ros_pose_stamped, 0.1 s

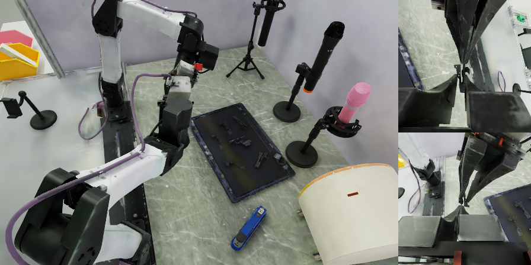R 181 33 194, 9 97 -23, 97 -14 -19, 1. L 192 70 178, -48 -73 -48, -85 25 47, 16. Camera 118 -482 741, 19 59 -79, 96 -29 1
right_pose: {position: {x: 0.1811, y: 0.0332, z: 0.1939}, orientation: {x: -0.628, y: -0.467, z: -0.417, w: 0.462}}
right_gripper: {position: 0.0013}
left_pose: {position: {x: 0.1923, y: 0.0701, z: 0.1777}, orientation: {x: 0.602, y: -0.615, z: 0.108, w: 0.498}}
left_gripper: {position: 0.0155}

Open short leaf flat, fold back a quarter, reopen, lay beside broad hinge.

right_pose: {position: {x: 0.1823, y: 0.0295, z: 0.1928}, orientation: {x: -0.701, y: -0.349, z: -0.370, w: 0.500}}
right_gripper: {position: 0.0000}
left_pose: {position: {x: 0.1934, y: 0.0678, z: 0.1787}, orientation: {x: 0.598, y: -0.616, z: 0.114, w: 0.501}}
left_gripper: {position: 0.0000}
